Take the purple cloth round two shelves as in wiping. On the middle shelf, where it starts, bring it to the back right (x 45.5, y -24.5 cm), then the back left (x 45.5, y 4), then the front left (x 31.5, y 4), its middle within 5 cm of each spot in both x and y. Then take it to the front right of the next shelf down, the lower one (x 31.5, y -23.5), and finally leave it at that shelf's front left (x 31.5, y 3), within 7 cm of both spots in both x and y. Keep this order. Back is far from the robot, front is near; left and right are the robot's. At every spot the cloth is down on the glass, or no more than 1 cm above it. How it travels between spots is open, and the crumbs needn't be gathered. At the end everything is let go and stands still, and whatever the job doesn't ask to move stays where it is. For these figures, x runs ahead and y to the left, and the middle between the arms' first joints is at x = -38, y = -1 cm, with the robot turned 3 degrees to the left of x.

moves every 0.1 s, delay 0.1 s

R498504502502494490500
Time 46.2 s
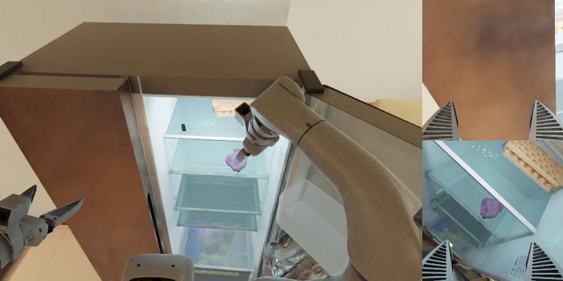C539 R532643412503582557578463550119e567585301 L391643366502537593596526488119e403655220

R495508505503488480500
R492513506502483477500e487492497
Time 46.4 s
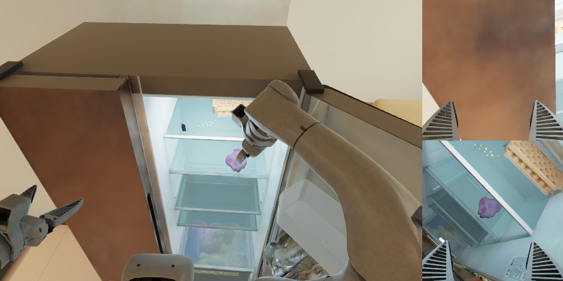C539 R532644413509579560568451554119e566585302 L391643366502537593596526488119e403655220

R492517507501480478500e491494494
R492517506501477476500
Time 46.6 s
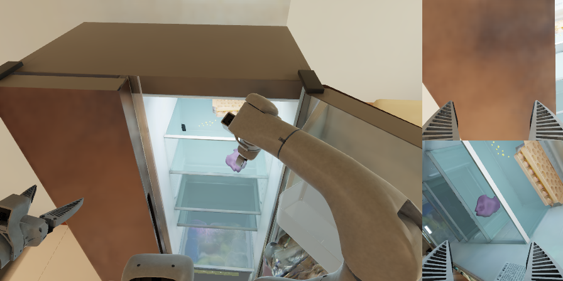C539 R531646415513578562556443561119e565584301 L391643366502537593596526488119e403655220

R491517506500475475500
R490519506498473473500
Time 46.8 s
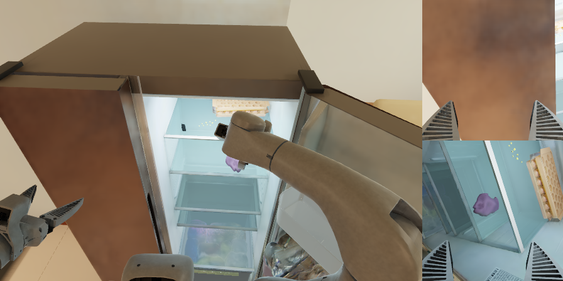C539 R530649417517573566527432569119e564584301 L391643366502537593596526488119e403655220

R490522505497472471500
R490523504495470468500
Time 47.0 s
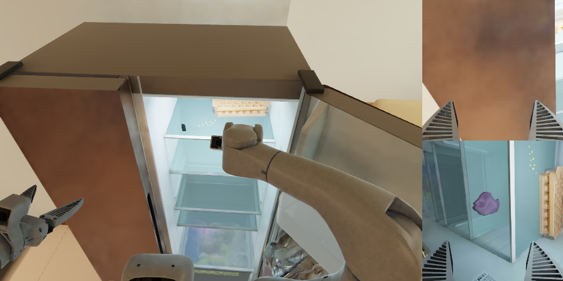C539 R528652419518570569498430572119e565584301 L391643366502537593596526488119e403655220

R492524505494470466500
R492523504494469465500
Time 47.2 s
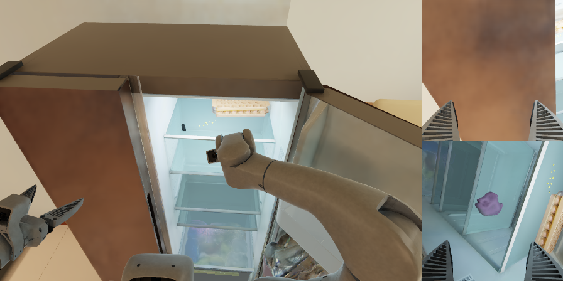C539 R527656421520568571465438570119e564583301 L391643366502537593596526488119e403655220

R493523504493468463500
R494522503493467461500
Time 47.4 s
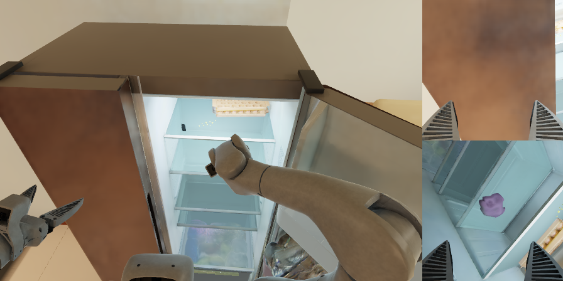C539 R526659422521566572442449563119e562582301 L391643366502537593596526488119e403655220

R495522503492467460500
R496522503491467458500
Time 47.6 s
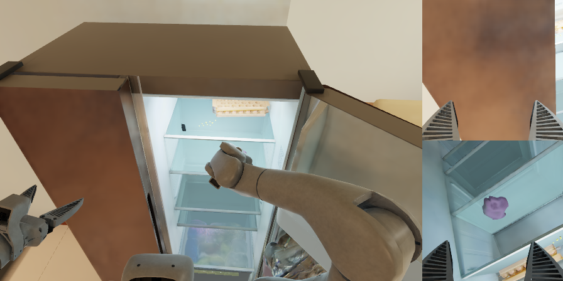C539 R524662424521562575416472547119e559581301 L391643366502537593596526488119e403655220

R497523504491467457500
R498524504490467456500
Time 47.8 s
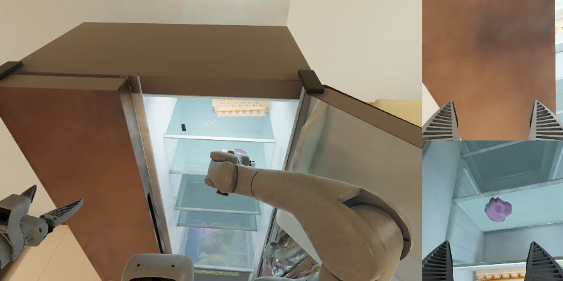C539 R522666426522559578402511519119e554579301 L391643366502537593596526488119e403655220

R499524503490467455500
R499523504489467455500
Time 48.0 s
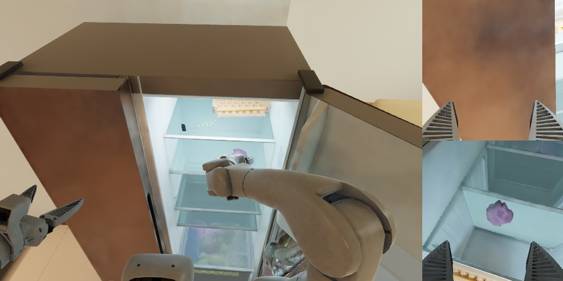C539 R521669427521557579406535500119e550578302 L391643366502537593596526488119e403655220

R499523504489467454500
R499521505489467453500
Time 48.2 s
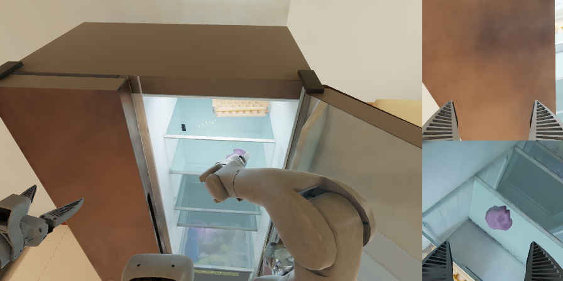C539 R520673429520555581433568470119e542576305 L391643366502537593596526488119e403655220

R499522504488468453500
R500522504488469454500
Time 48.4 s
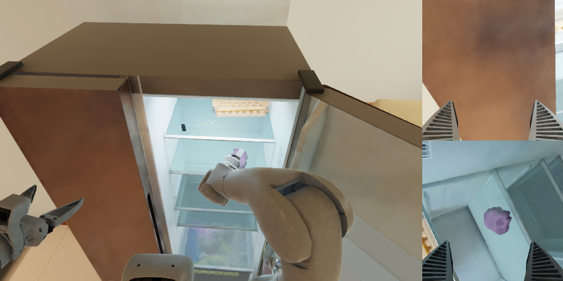C539 R519677431519555581470582452119e536576308 L391643366502537593596526488119e403655220

R501521505489470454500
R501520506490472456500e465503514
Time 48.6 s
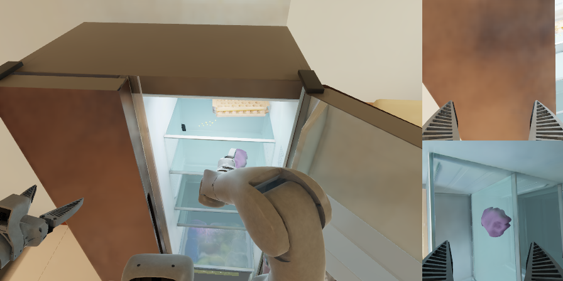C539 R518680432518555582500583444119e531576310 L391643366502537593596526488119e403655220

R500520506490474457500
R500519506491476458500
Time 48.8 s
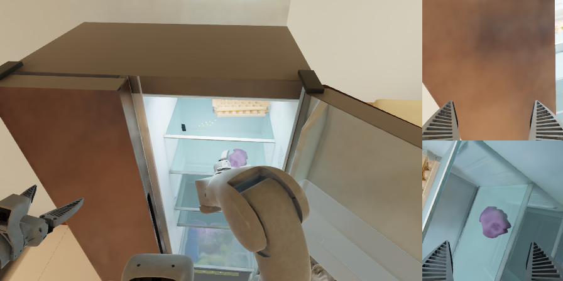C539 R517683433519554582537573443119e524576312 L391643366502537593596526488119e403655220

R501517507492477459500e472508518
R501516507493479461500e473510519
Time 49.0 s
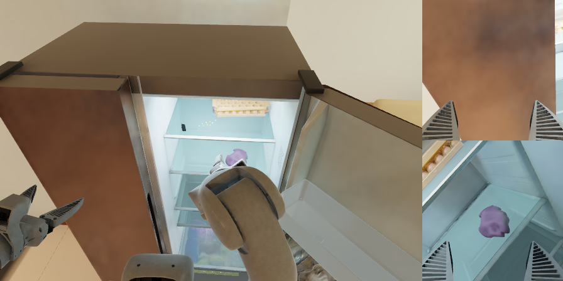C539 R517687436520552583573548451119e516578315 L391643366502537593596526488119e403655220

R500516506494482464500
R500514505496484467500
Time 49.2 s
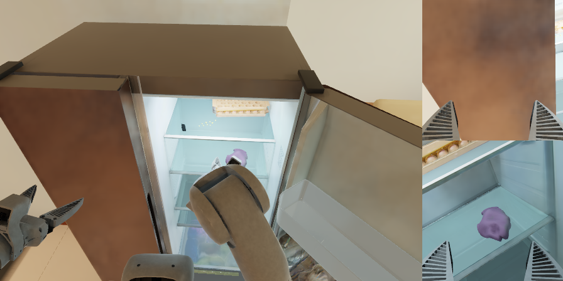C539 R516689437522551583585532458119e512580318 L391643366502537593596526488119e403655220

R501511504497486470500
R502507502498493482500e490508512
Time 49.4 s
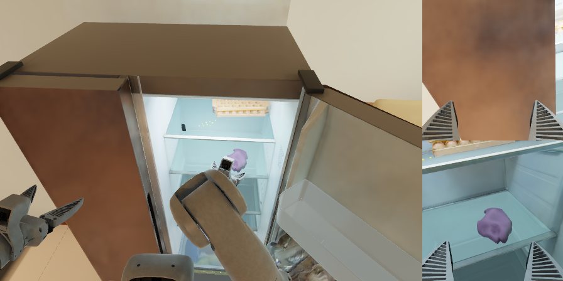C539 R516692438524547585595505471119e504583319 L391643366502537593596526488119e403655220

R502504500500498495500e501502509
R499503499
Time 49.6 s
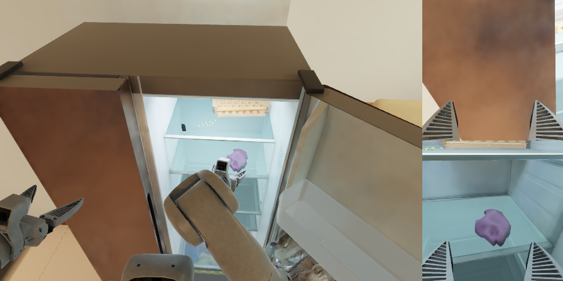C539 R516692438525546585596500472119e502584321 L391643366502537593596526488119e403655220

R499502499
hold
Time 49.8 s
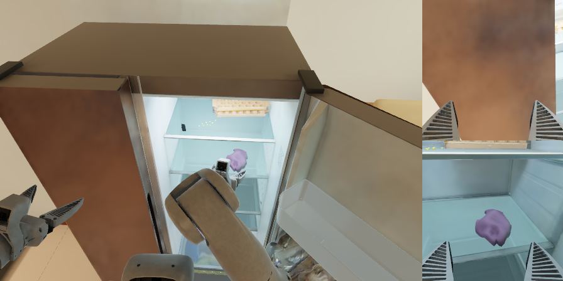C539 R516692438525545586596500472119e503584321 L391643366502537593596526488119e403655220

hold
R501503503
R503504507
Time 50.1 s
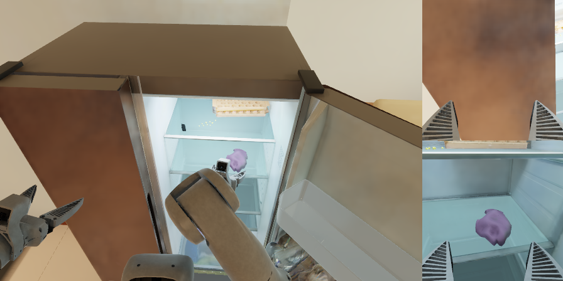C539 R516693438524546585596500472119e503584322 L391643366502537593596526488119e403655220

R507507519502501499500e507509531
R508510528504501498500e508515544
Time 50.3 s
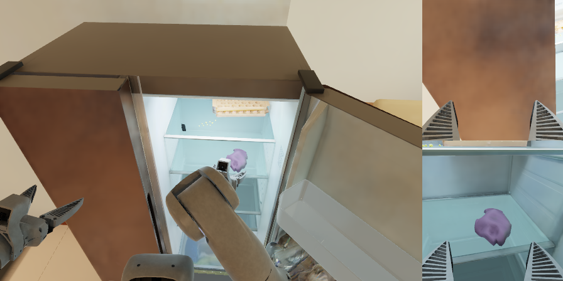C539 R518693442525544586596500472119e504586327 L391643366502537593596526488119e403655220

R510518534503501499500
R511521539503500499500
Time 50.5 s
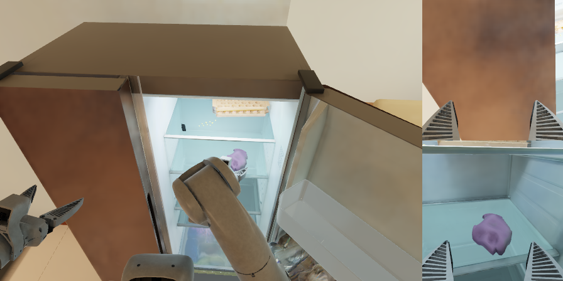C539 R520695447527542587596501470119e505588334 L391643366502537593596526488119e403655220

R509522540503499499500
R509524538502499499500e511529544
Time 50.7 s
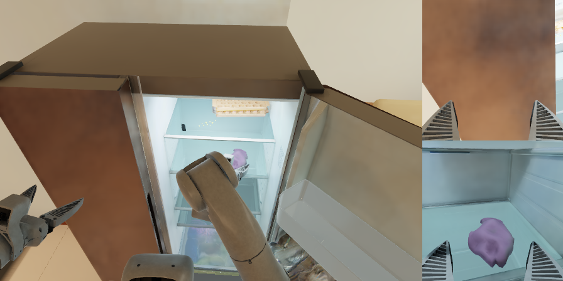C539 R523698455527540588595501470119e505593343 L391643366502537593596526488119e403655220

R508523535501499499500e513527538
R509521532501500499500
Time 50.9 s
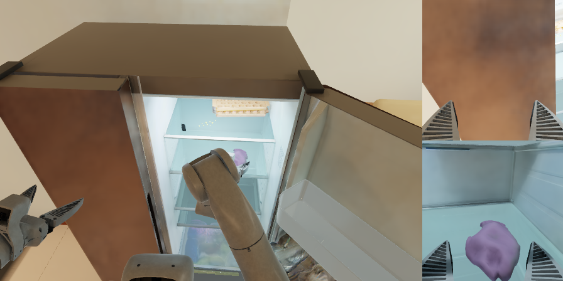C539 R525703465527538589596500471119e508600352 L391643366502537593596526488119e403655220

R507517526
R505514522501500499500
